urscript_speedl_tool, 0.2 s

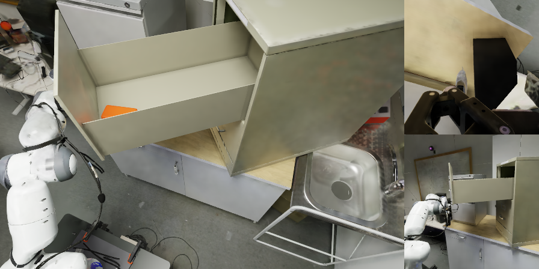R -611 1027 859, -4 96 28, -100 -1 -8, 79. Camera 1115, 1 83 56, 100 -2 0

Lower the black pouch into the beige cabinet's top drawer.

speedl(in_tool([0.001, -0.002, -0.001, 0.00, 0.00, 0.00]), a=5)
rq_move(141)
